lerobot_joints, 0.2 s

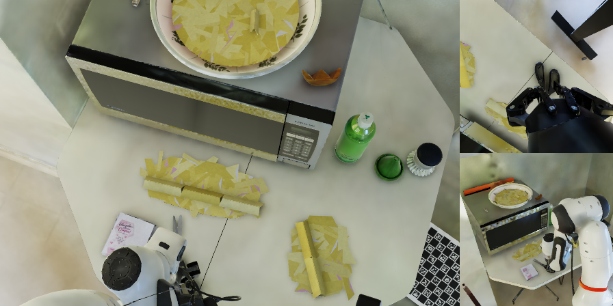R joints 6 23 -15 -148 -44 178 -6, 438 -42 29, 11 -14 -98, -64 75 -17, 36. Camera 372 -212 1218, 31 14 -94, 38 -92 -2
{"j1.pos": 5.8, "j2.pos": 23.2, "j3.pos": -14.8, "j4.pos": -147.8, "j5.pos": -43.5, "j6.pos": 178.4, "j7.pos": -5.6, "grip.pos": 41}

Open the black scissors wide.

{"j1.pos": 6.7, "j2.pos": 24.4, "j3.pos": -15.9, "j4.pos": -147.4, "j5.pos": -44.0, "j6.pos": 179.4, "j7.pos": -5.0, "grip.pos": 41}
